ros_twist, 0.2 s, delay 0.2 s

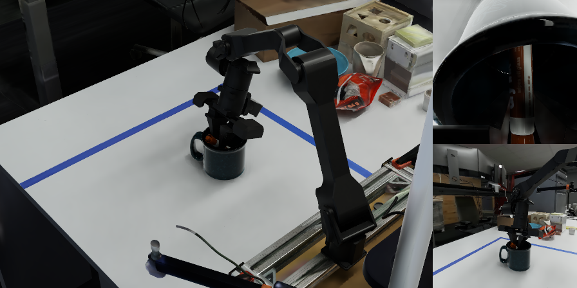R 382 -24 76, 0 34 -94, -100 7 3, 13. Camera -422 713 943, 58 -53 -62, -67 -74 0

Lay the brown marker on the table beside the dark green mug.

twist: {linear: {x: 0.009, y: 0.031, z: 0.130}, angular: {x: -0.62, y: -0.01, z: 0.18}}
gripper: {position: 0.000}
